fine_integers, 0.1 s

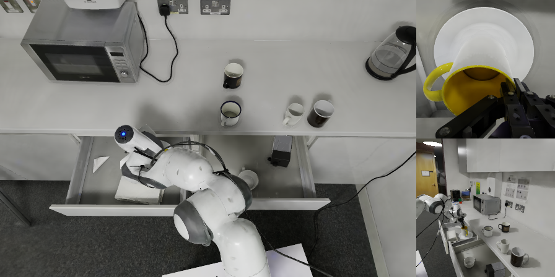R 690 293 -70, 23 -4 -97, 21 98 1, 6. Camera 134 113 1073, 44 -10 -89, -21 -98 0
68954,29259,-6997,3155,28912,-151,555

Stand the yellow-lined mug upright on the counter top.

66541,27606,710,3203,29165,-276,3
